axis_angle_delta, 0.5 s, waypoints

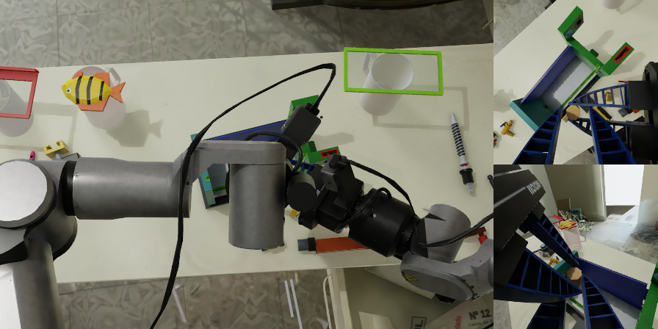R 408 -4 176, 49 85 -18, 83 -52 -20, 17. L 406 -1 196, 38 -9 -92, -51 -85 -12, 35. Camera 138 31 1125, 28 1 -96, 2 -100 0

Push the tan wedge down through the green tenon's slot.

right rotation: 0.96 0.14 0.24 0.1; gripper: 0.2
left position: -1.6 0.6 4.2; rotation: -0.01 -0.81 0.59 0.3; gripper: 3.6
